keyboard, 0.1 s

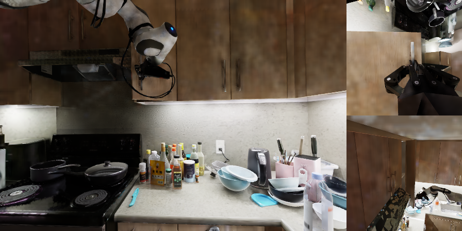R -180 -223 861, -52 36 78, -83 -1 -55, 12. Camera 484, 0 0 100, 100 1 0

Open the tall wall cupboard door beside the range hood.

> d16 s12 q2 x12
